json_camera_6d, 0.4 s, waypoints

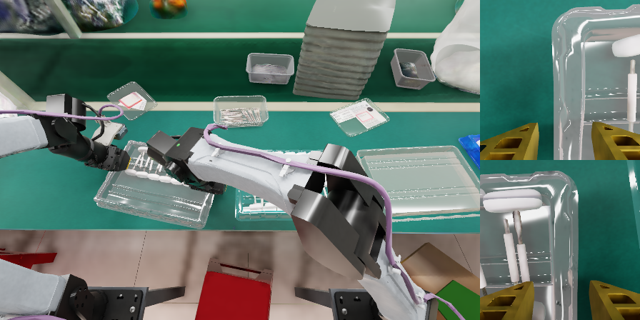R -77 60 583, 8 23 97, 97 20 -13, 35. L -356 4 615, 8 23 97, 97 20 -12, 33. Camera 560, 0 -49 -87
{"right": {"position": [-0.077, 0.060, 0.583], "rotation": [0.227, -0.952, 0.207, 0.970, 0.203, -0.131], "gripper": 0.035}, "left": {"position": [-0.356, 0.004, 0.615], "rotation": [0.220, -0.952, 0.210, 0.972, 0.197, -0.125], "gripper": 0.033}}

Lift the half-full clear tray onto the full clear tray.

{"right": {"position": [-0.078, 0.060, 0.583], "rotation": [0.228, -0.950, 0.214, 0.970, 0.204, -0.131], "gripper": 0.000}, "left": {"position": [-0.356, 0.004, 0.614], "rotation": [0.214, -0.954, 0.212, 0.974, 0.192, -0.121], "gripper": 0.000}}
